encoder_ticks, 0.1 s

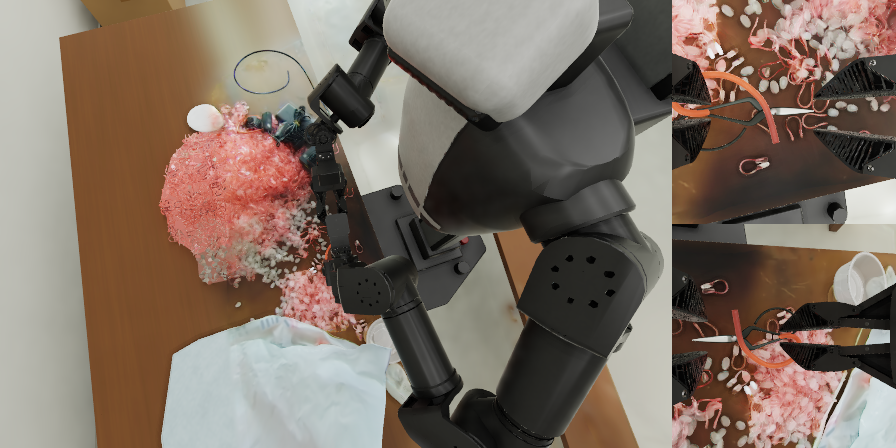R joints 16 -42 28 -139 13 46 51, 231 -52 126, 11 63 -77, 98 -17 0, 25. L joints -39 45 -78 -136 -7 72 -53, 250 53 110, -5 -31 -95, -98 17 0, 10. Camera 299 184 943, -9 -27 -96, -95 31 0
2227,1574,2368,463,2198,2574,2627,25,1606,2562,1160,503,1966,2865,1449,10

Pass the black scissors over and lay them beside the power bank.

2215,1586,2385,484,2204,2567,2622,26,1605,2561,1159,505,1966,2865,1448,0
